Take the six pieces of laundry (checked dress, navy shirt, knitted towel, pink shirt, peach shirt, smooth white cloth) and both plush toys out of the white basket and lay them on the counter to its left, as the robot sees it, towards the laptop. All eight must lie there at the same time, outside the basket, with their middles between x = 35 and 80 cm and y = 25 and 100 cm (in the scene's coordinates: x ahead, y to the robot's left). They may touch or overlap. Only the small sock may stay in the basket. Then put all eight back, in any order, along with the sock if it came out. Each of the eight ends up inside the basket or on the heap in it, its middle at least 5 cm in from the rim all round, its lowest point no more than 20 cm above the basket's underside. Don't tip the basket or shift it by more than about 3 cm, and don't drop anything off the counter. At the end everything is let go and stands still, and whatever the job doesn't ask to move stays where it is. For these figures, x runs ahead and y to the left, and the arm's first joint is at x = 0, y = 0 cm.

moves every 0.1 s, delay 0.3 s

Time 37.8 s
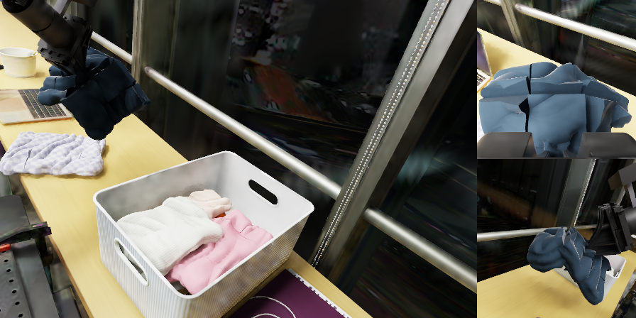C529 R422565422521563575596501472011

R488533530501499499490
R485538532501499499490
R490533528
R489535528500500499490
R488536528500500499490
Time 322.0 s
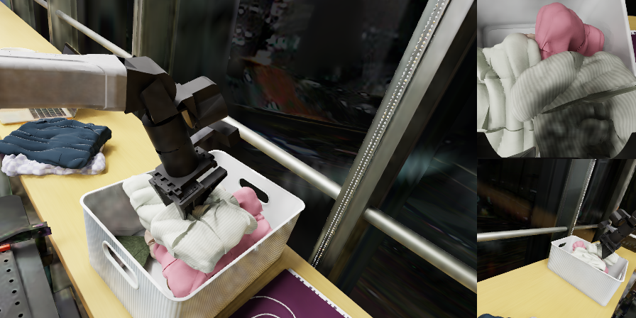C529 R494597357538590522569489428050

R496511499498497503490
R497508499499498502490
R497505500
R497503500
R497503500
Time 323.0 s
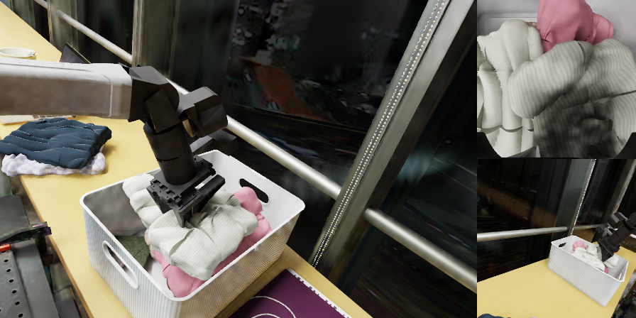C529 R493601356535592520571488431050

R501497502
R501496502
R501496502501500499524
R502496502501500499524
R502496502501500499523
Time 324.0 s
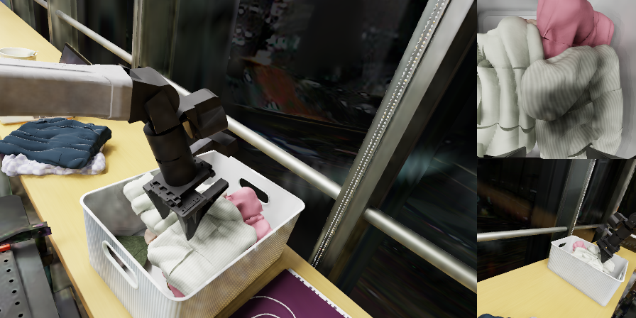C529 R493601355534592520571488431073

R492474497
R485461492
R479447489
R467440494502501499500
R457437500504501498500
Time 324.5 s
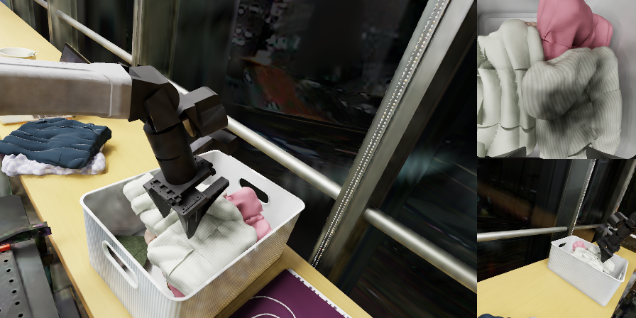C529 R493599355535592520571488431073

R450450508505500499500
R446468515505499501500
R450485519504499502500
R467497515503500502500
R472498517504499501500
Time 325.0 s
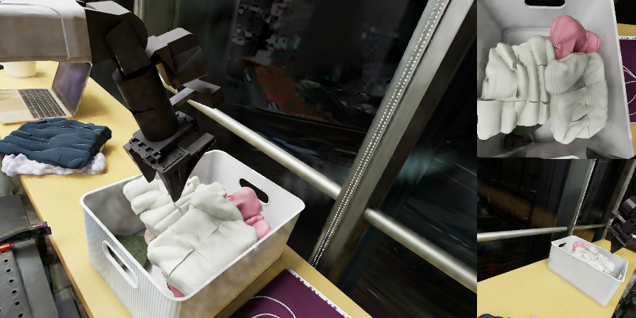C529 R480578357538589526572489432073

R471494519505498499500
R464490520505496499500
R471487517505497498500
R469487520506495497500
R468491520505495498500
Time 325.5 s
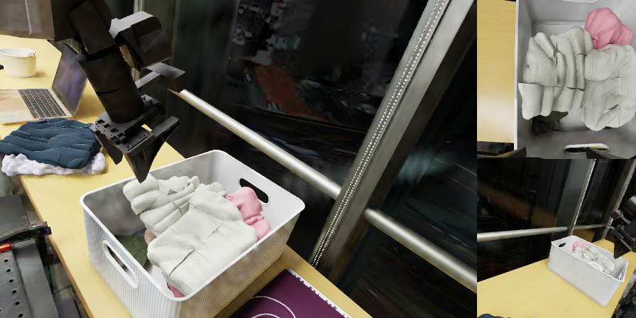C529 R466580363533590529576493436073

R463495520504494499500
R472495516503496499500
R470495517503495499500
R468494518504495499500
R463495519504493499500
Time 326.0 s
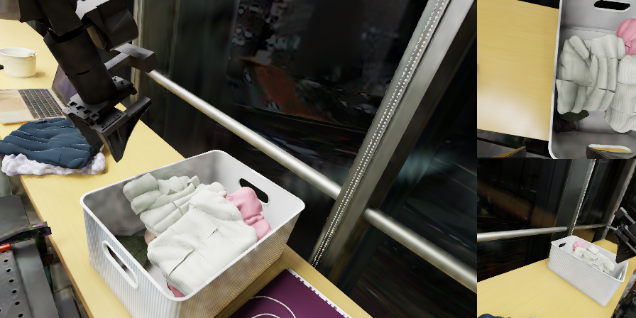C529 R453577372530589535583494444073

R470494514504495499500
R469494516504495499500
R468494517504495500500
R464495519503494500500
R470496514503495500500
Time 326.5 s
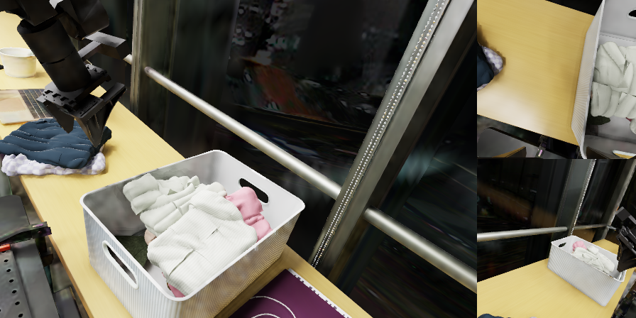C529 R440577380526588540588495453073

R468496515503495500500
R468495515503495500500
R464495518503494500500
R471495514503496500500
R470494516503495500500
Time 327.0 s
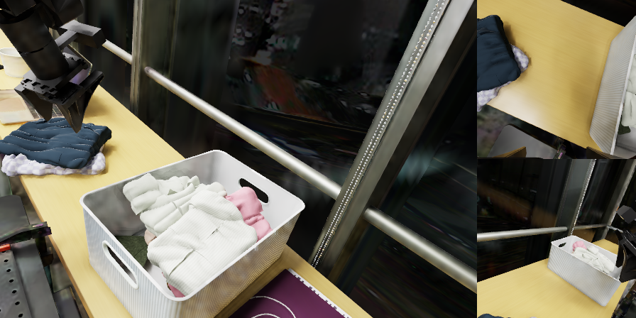C529 R427577388521587544593497463073

R470494518504495500500
R466493522504494500500
R474493519504496500500
R473495521504495500500
R475501520502496501500
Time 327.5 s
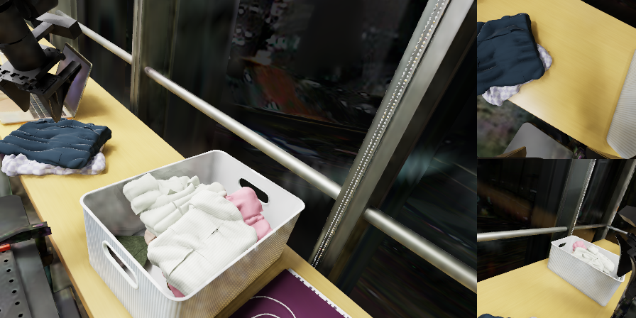C529 R414576394515587547596498473073

R477504519501496501500
R480506518500497501500
R482508514499497501500
R485508512
R488508509499499502500
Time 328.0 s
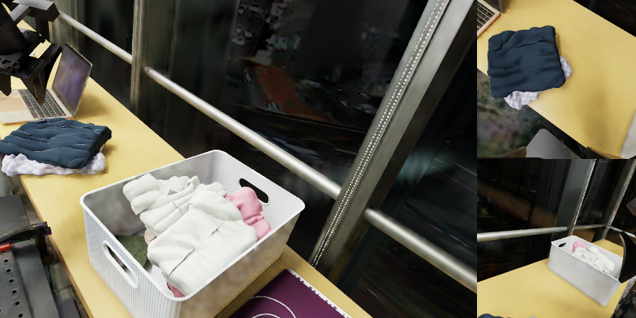C529 R403573401511584553598499482073

R490509507
R491509506498499501500
R491509507
R490509508498499501500
R490510507
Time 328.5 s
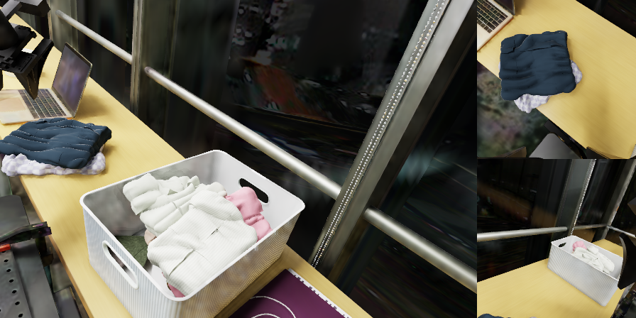C529 R398572404509584554599499485073

R493510504497500501500
R496510502497500501500
R498510501497501501500
R498510500497501501500
R499510500497501501500
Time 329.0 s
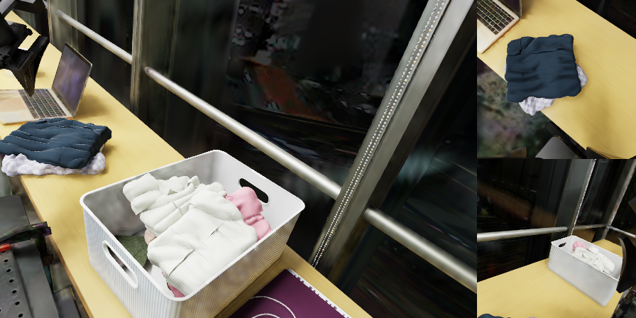C529 R395572406507583555599499487073

R499510500497501501500
R499510500497501501500
R499507500
R499503499
R499500498
R499498498
R499498498
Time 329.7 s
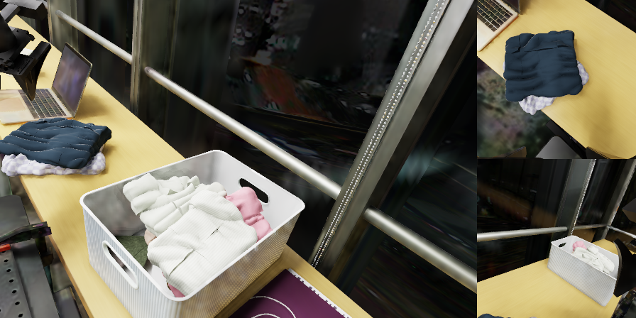C529 R395575406507585553599500487073

R500499498
R500499498
R500500498
hold
hold
hold
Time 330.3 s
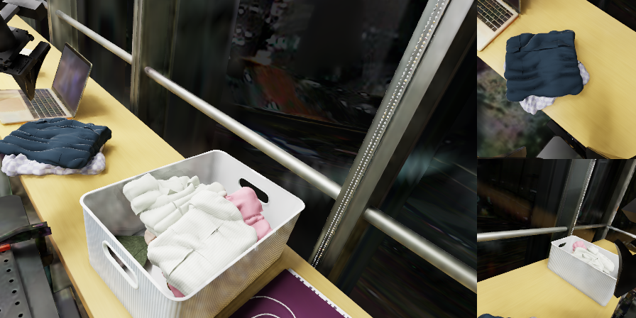C529 R395575406507585553599500487073

R501508511502499500500
R501518523504499499500
R501522528505498499500
R501530538507498499500
R501533542508497499500
R502536546509497499500
R501531538507497499500
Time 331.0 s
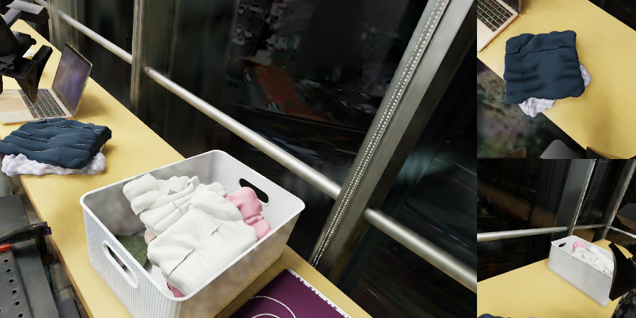C529 R395579410507584554599500487073

R500531538508496499493
R500528540509496499493
R500529546511495499500
R501524539509496499500
R501523541510495498500
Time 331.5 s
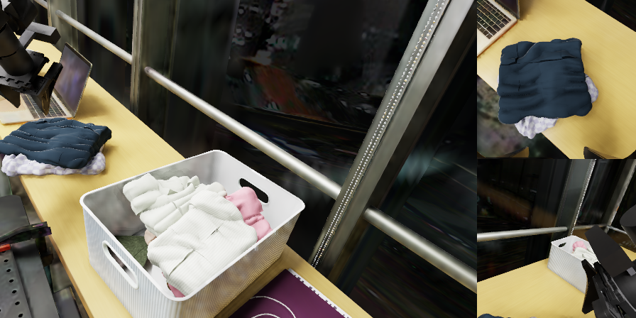C529 R395590422506581558599501488065

R501518545512495498500
R501518551514495498500
R500515543512495498500
R500520540511495498495
R500522541511495498495
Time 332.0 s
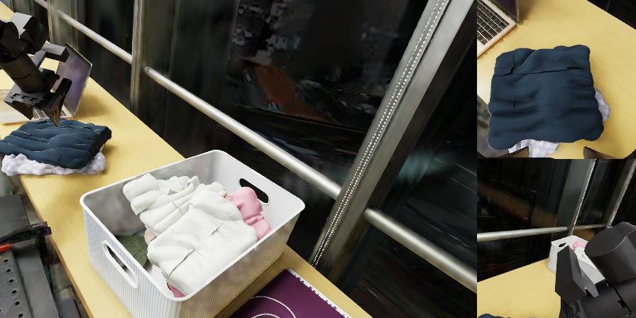C529 R395602433505578562599501490066

R501525546512494498500
R500520538510495498500
R500526530508495498500
R500530525506496498500
R500526523506496498500
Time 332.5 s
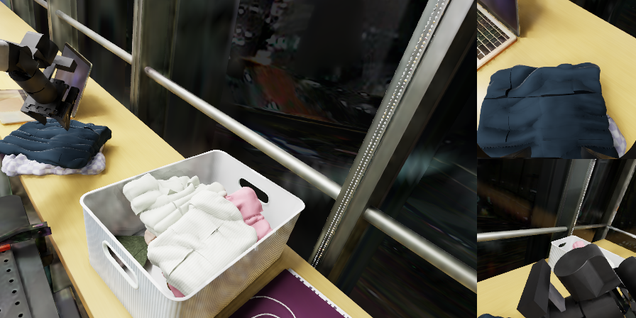C529 R395612446504573568600502493061

R500529519505496498500
R500531514504496498500
R500529514504496498500
R500529514504497498500
R500520513504497498460
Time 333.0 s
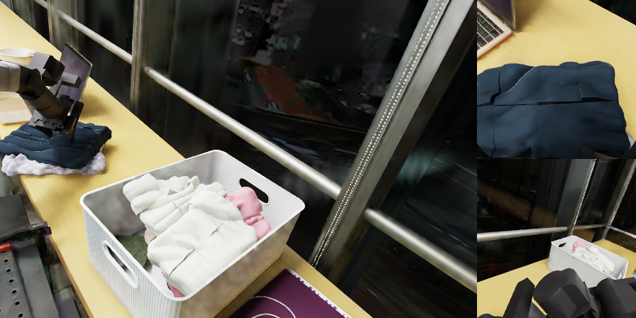C529 R395624449503574568600502494061

R500511512505497498460
R500502511505497498460
R498501510505497499471
R499501510505497499472
R499501510505497499474
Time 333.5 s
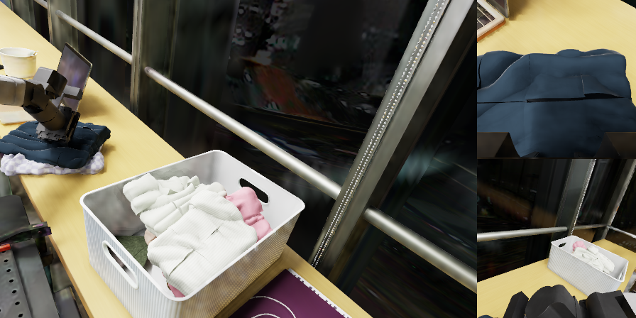C529 R395631450503574567600501494028

R498501510505497500479
R498502508504498500487
R498502507503498500487
R499502505503499500487
R499495502
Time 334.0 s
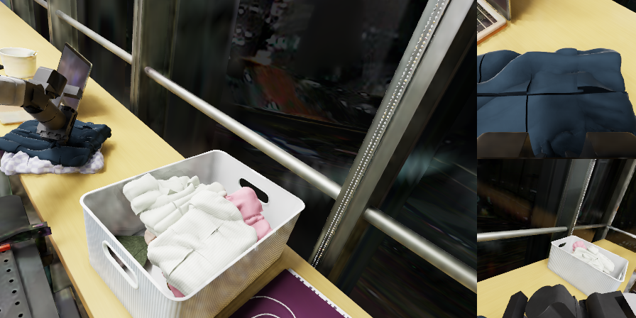C529 R395631451503573569600500495013

R499488499
R499477492
R500466486
R500454482497501500490
R500442480497501500490
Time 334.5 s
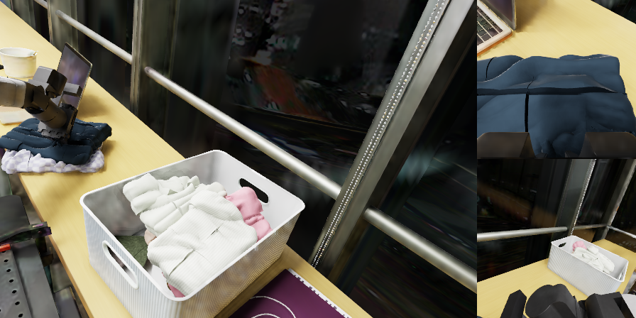C529 R395630454502569572600501497013

R500437480497501500490
R500436480
R501446482
R502455484
R503462485497502499490
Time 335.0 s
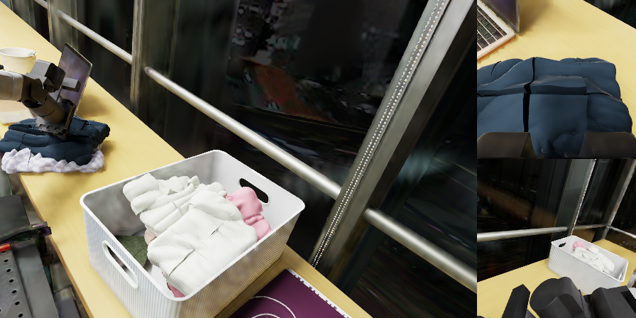C529 R394623452501570572600501498012

R503464485497502499490
R503462486
R503461488
R503461490
R504464493
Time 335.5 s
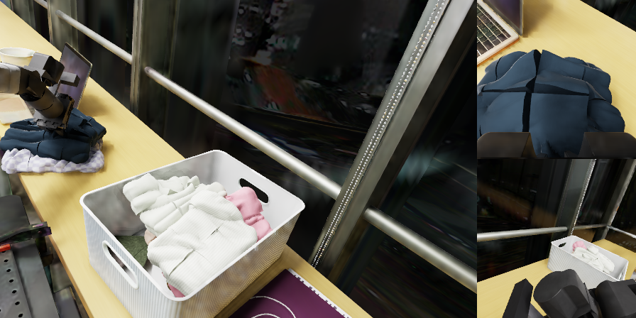C529 R394622450500571570600502498012

R504471496
R504482498
R503494499
R503502499
R502505499
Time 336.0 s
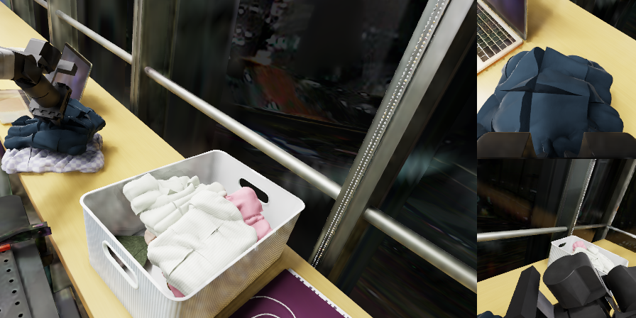C529 R394611448500571570600502498012

R502504500
R501504501
R501503502
R500503501
R500503502
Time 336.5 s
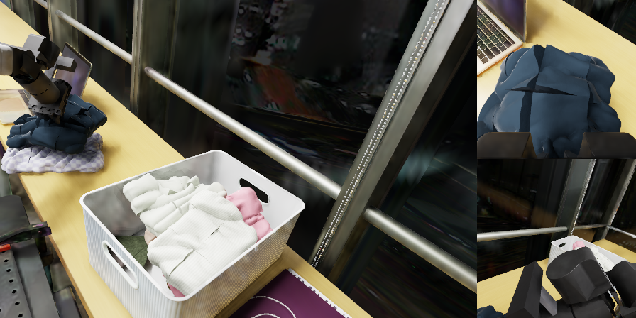C529 R394611448501571570600501497012

R500503501
R500503501
R500503501
R505490495501501499490
R510477489502501499490
R516458479504502498490
R523437474506503497490
R530421474509505495490
R527435484509504496490
R526444478506504496490
R524455471502503496490
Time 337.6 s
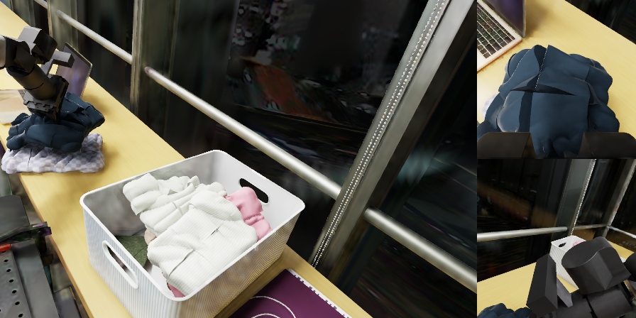C529 R397599441504571571600500495012

R524459464499503496490
R529455458498504496490
R534449455499505495490
R541451452499507495490
R545454451500509495490
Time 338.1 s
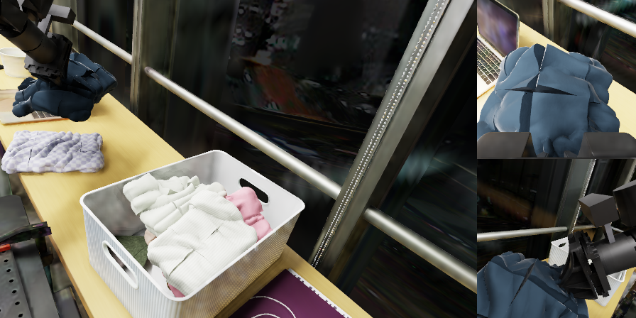C529 R407575435511562578599496489012

R545467455499509495490
R542479460498509496490
R538489463497508497490
R525500472496505498490
R526506472495505499490
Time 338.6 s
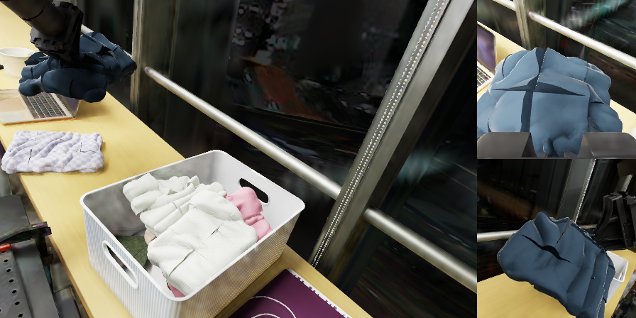C529 R424556420524557578597492477012

R529509471496506499490
R535508468496508499490
R530505473497506498490
R531500475499506497490
R531500474500506497490
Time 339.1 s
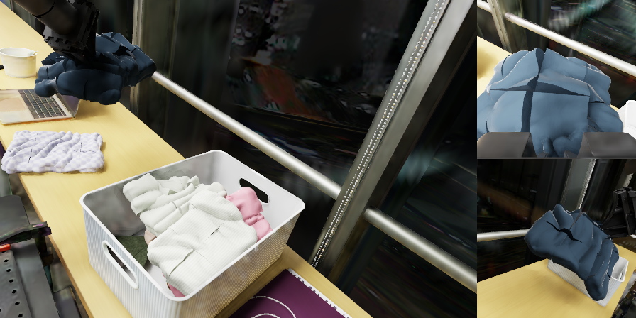C529 R436556411531559574594490468012

R535499472500507497490
R531497479501506497490
R533496480502506496490
R533496479502506496490
R537496477502507495490
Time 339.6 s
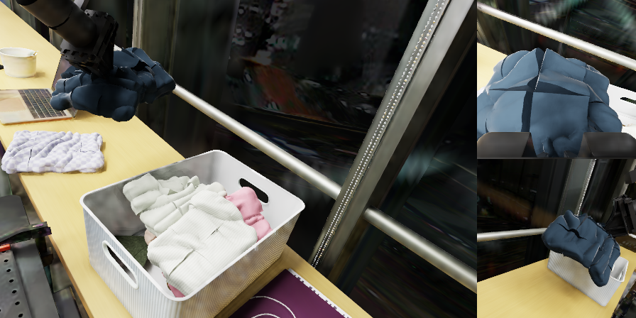C529 R449557402539561569590488459012

R531495481502506496490
R533495480502506495490
R534495480502506495490
R539496478502507495490
R533496482502506495490
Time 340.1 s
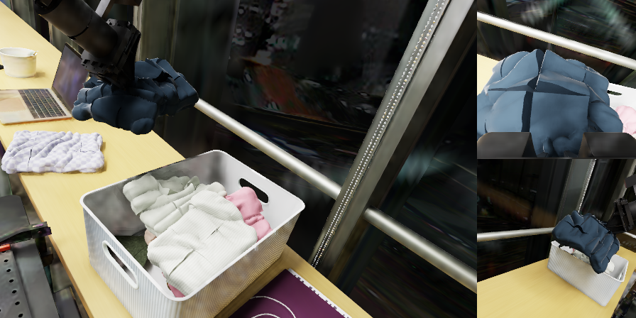C529 R461557394547560565586487451012

R535497482501507495490
R537498482501507495490
R542499481501507495490
R537499485501506495490
R541502486501507495490
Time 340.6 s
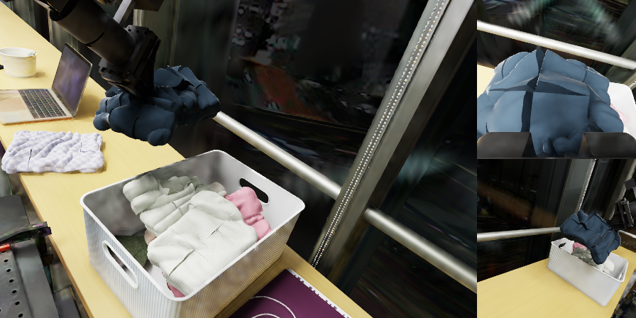C529 R472556385554559560581485443011

R543509487500507497490
R548514486499507497490
R541515488499506498490
R541519488498506498490
R542521490498506498490
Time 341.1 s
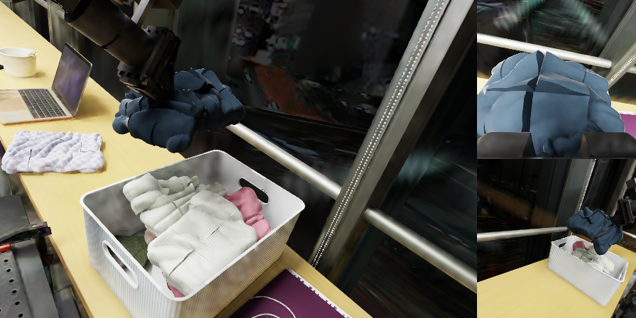C529 R484554378562556555574483435011

R547523490498506498490
R539522491498505499490
R537530495497504500490
R534537500497503501490
R535544505497502502490
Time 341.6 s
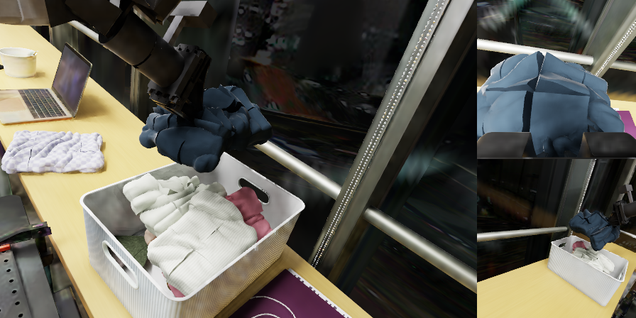C529 R498558372567556549568482429011

R528540504497502502490
R523545502496501503490
R519545500496501504490
R518542500496501504490
R518540500496501503490
